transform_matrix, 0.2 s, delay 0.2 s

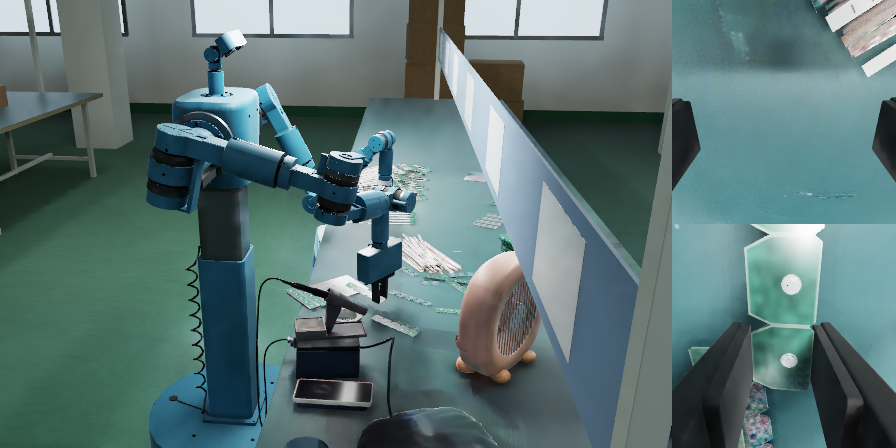R 470 -133 50, 2 5 -100, 63 77 5, 23. L 453 413 78, -4 1 -100, 0 -100 -1, 72. Camera 522 -1774 862, -10 93 -34, 99 11 0
right matrix: -0.775 0.631 0.016 0.470 0.631 0.774 0.052 -0.133 0.021 0.050 -0.999 0.050; gripper: 0.023
left matrix: 0.999 -0.001 -0.042 0.453 0.000 -1.000 0.008 0.413 -0.042 -0.008 -0.999 0.078; gripper: 0.072

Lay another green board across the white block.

right matrix: -0.719 0.695 0.000 0.386 0.695 0.719 0.001 -0.093 0.000 0.001 -1.000 0.049; gripper: 0.017
